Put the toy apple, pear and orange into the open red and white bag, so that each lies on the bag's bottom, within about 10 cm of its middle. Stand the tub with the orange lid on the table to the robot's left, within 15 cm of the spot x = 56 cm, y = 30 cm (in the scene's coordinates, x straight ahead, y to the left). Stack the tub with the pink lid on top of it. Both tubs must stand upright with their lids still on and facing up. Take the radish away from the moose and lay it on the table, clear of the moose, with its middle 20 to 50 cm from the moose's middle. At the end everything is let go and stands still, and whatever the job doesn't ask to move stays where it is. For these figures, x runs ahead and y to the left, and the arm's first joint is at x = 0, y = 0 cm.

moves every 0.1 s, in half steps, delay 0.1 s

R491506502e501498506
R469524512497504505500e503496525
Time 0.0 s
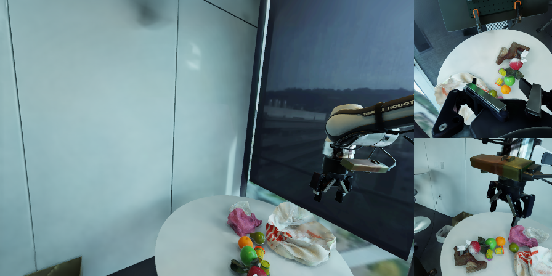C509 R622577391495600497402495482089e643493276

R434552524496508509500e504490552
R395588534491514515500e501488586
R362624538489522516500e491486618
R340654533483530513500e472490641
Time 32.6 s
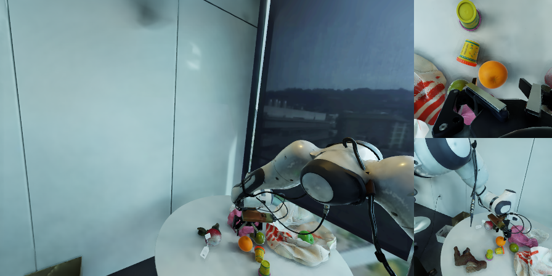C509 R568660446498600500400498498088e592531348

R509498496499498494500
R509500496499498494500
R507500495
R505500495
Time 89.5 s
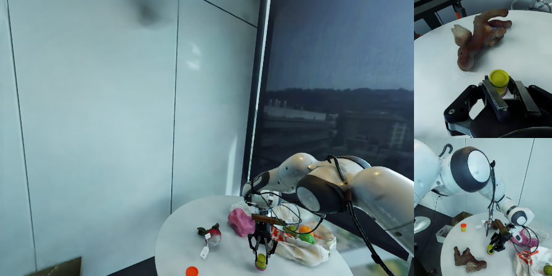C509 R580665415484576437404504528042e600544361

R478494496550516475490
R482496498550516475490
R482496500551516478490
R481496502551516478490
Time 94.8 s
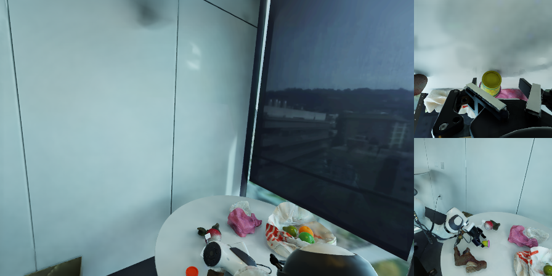C509 R558674422544567560419500559088e555569288

R504498499
R504498499
R502498498
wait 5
R500500498486500507500
R500502498474500517500
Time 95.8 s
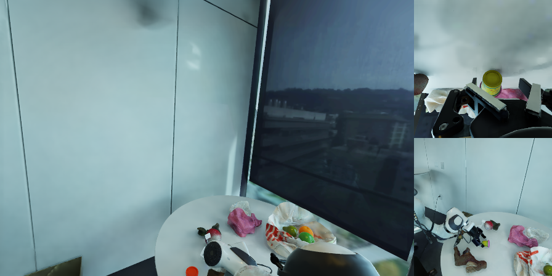C509 R558674422544567560419500559088e555569288

R498502498462500527500
R496502499452500535500
R492498498447500538500
R489494496447500540500
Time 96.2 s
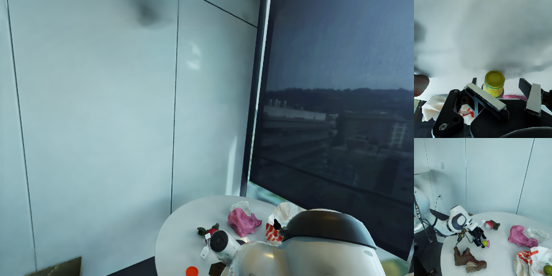C509 R559675422538578550419501559088e557557298

R485494493447500542500
R482496488449500541500
R484498487449500541500
R485500485449500539500
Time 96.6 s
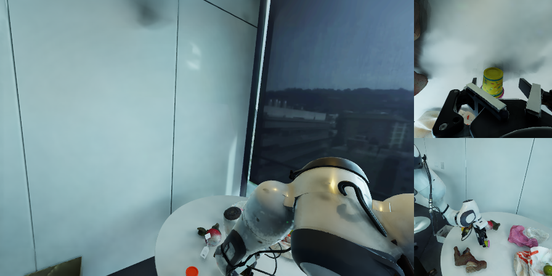C509 R559674422522593530419500559088e566540317

R484502489450500537500
R485504491450500537500
R485506493450500537500
R487508495450500537500
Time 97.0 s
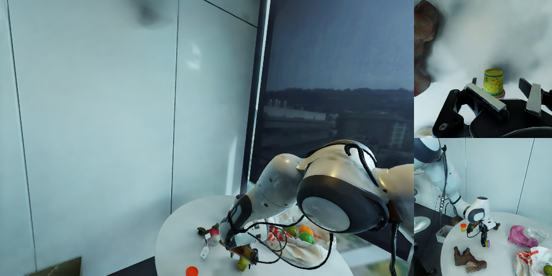C509 R558673420506600508420500559088e577531332

R487510495450498537500
R486512497450500537500
R484514497449500539500
R484516499451500539500
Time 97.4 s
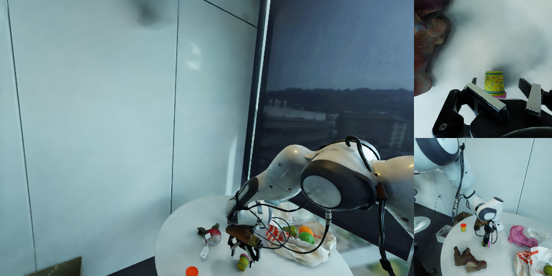C509 R558672419492599487419501559088e586529341

R484520501452500537500
R483526503452500537500
R483532503464500527500
R484536507478500518500
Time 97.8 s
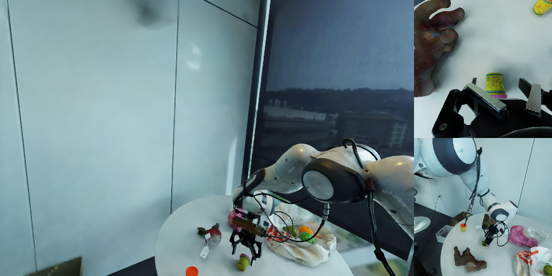C509 R558669418475590464419501559088e595533351

R483536505487500512500
R480532498490500508500
R482528496491500506500
R488526498493500507500
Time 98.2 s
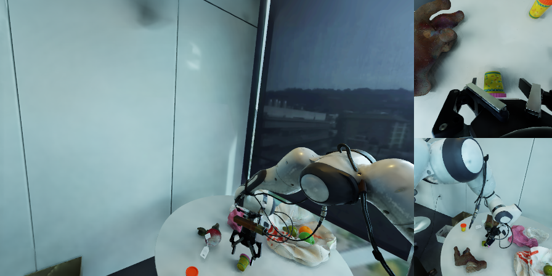C509 R557670419471587459419500559088e597537355

R494526501495500505500
R502522502
R504512503
R504502503
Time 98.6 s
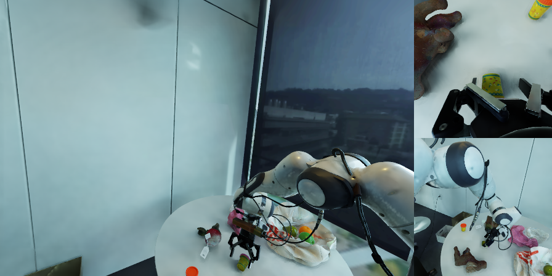C509 R556674418469585457419500559088e596540357

R502496502
R500492500
R500494498
R501496496
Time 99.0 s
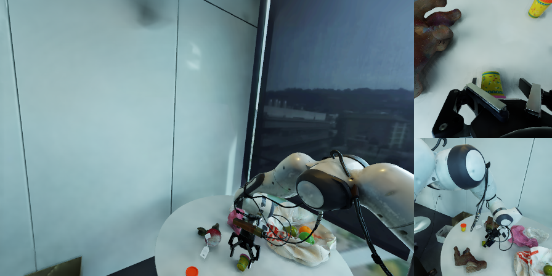C509 R556674419468585457419500559088e596541357

R501496496
R501496496
R503496496
R501496496
R501496494
R501496494
R501496494
R503498495
R503498495
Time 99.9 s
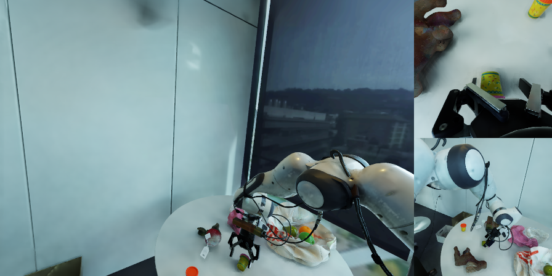C509 R556674419469585457419500559088e596541357

R503500496
hold
hold
hold
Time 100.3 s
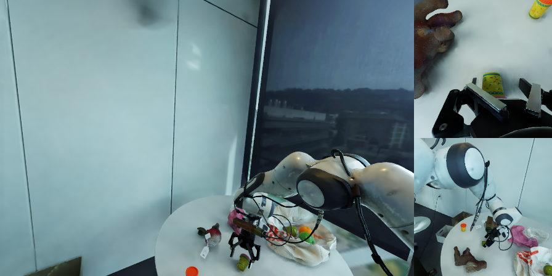C509 R556674418469585457419500559088e596540357

hold
hold
R507500497500498498487
R514500493500494498487
R516500491500492498483
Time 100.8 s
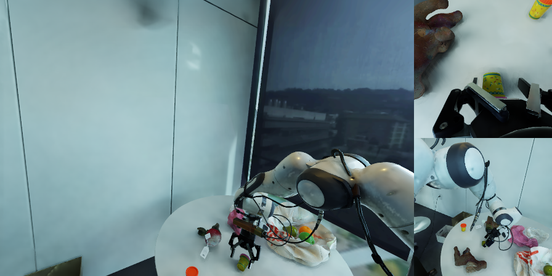C509 R556674418469585457419500559081e596540357

R518500489500492500493
R516500491500492500491
R516500493500492498500
R513500495500494498500
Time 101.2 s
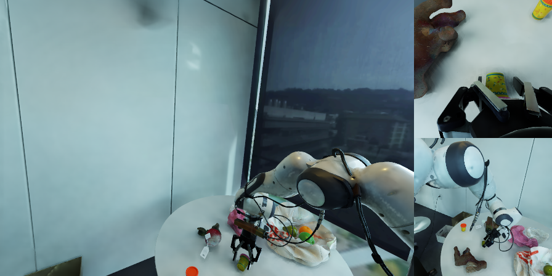C509 R557674417469584456418500558067e596540357

R511498496500494498500
R509500498500494498460
R509500498500494498460
R509500498500494498460
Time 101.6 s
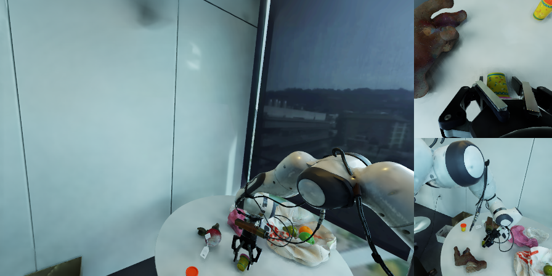C509 R558674417469584456418500557058e596540357

R507500497500496498460
R504500499500496500460
R502500498500498500460
R502500498500498500460
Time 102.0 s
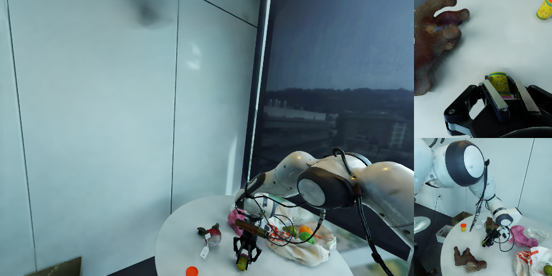C509 R559674417471585456417500555042e596539357

R500500500500500500460
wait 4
R500464500
R500428500
R500396500
R498374500
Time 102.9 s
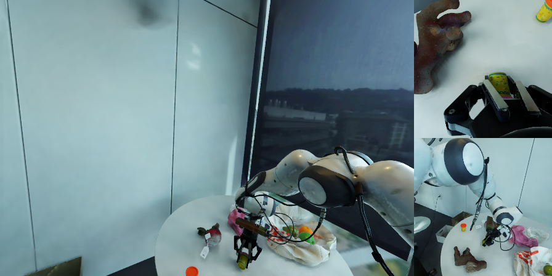C509 R559670417471585456416500554042e597537356

R498404498
R499440494
R500478492
R502500492497504495490
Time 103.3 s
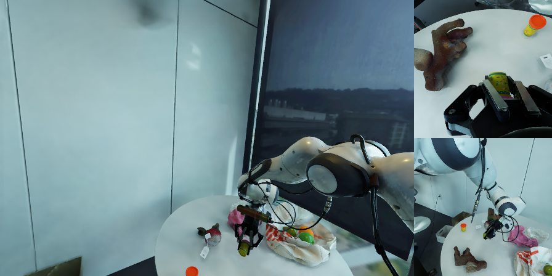C509 R559656417470585456416498554042e599529352

R501508496497504495490
R500506502
R497504505
R497502505
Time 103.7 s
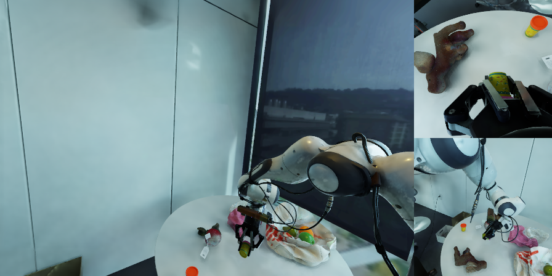C509 R559656416471584455416500555042e599528351

R498502508
R498502508
R498502508
R498502508
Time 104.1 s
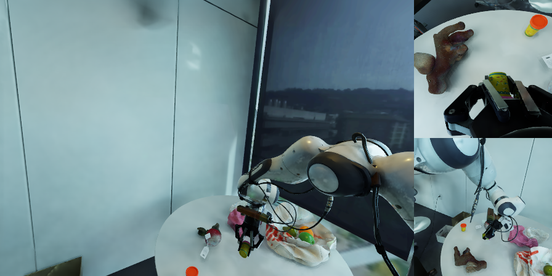C509 R559656416471585455417501555042e599528351

R497502505
R497502504
hold
hold
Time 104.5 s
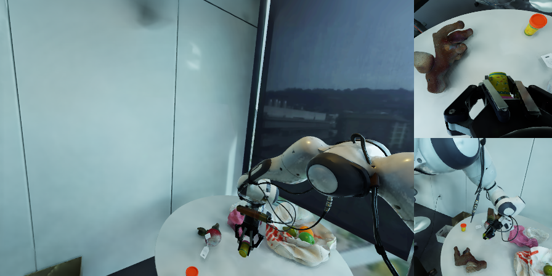C509 R559656417471585456417501555042e599529351

hold
hold
hold
R479500492515496495490
R456500483531492488490
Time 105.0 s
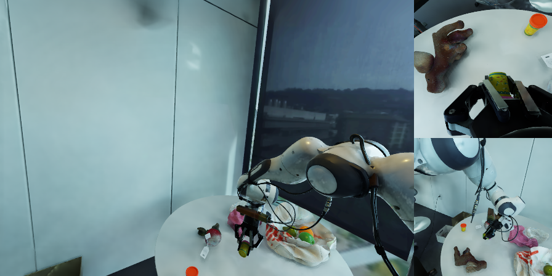C509 R559656417471585455416501555042e598529351

R436500475544490482490
R425494458551488480490
R424488450553488480490
R435484450553488480490
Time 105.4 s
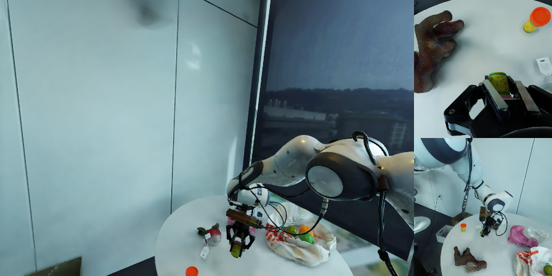C509 R550658417479593468414498551042e592527345

R446482453553488482490
R451484458553490482490
R453486460553490482490
R453486460553488482490
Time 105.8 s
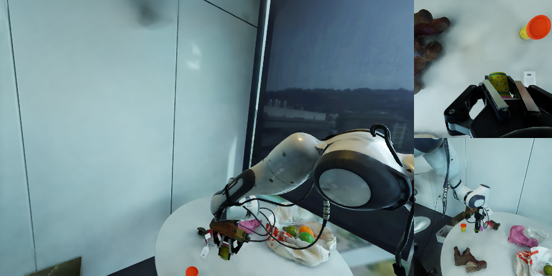C509 R535657411493600496410495543042e583522329

R451488462553488482490
R448490465553488482490
R445494471553488482490
R444498476555486482490
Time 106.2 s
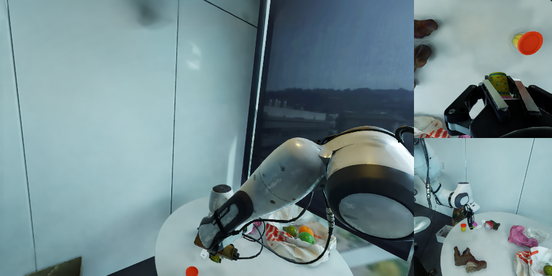C509 R526656406502598518407495537042e576522316

R441500480557486481490
R440502484557486481490
R437500487557484481490
R434500493557484481490
